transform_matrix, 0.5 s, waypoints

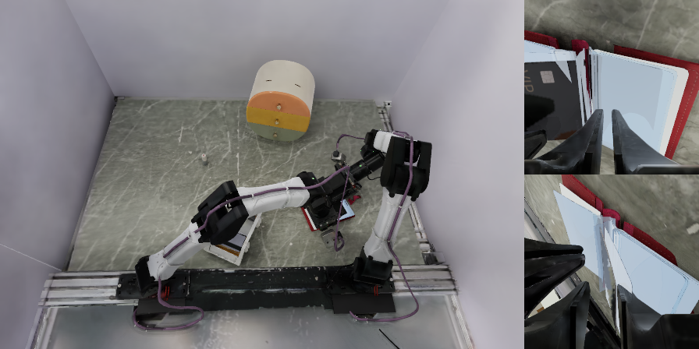R 269 -266 39, -28 75 -60, 18 -57 -80, 24. L 214 -215 34, -7 -41 -91, -31 88 -37, 6. Camera -175 35 938, 51 -5 -86, -3 -100 4
right matrix: 0.943 0.182 -0.277 0.269 0.331 -0.573 0.750 -0.266 -0.023 -0.799 -0.601 0.039; gripper: 0.024
left matrix: -0.948 -0.309 -0.072 0.214 -0.254 0.875 -0.412 -0.215 0.191 -0.372 -0.908 0.034; gripper: 0.006

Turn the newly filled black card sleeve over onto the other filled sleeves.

right matrix: 0.944 0.199 -0.262 0.272 0.329 -0.575 0.749 -0.264 -0.002 -0.794 -0.608 0.040
left matrix: -0.946 -0.317 -0.074 0.197 -0.260 0.873 -0.412 -0.160 0.195 -0.370 -0.908 0.131; gripper: 0.020
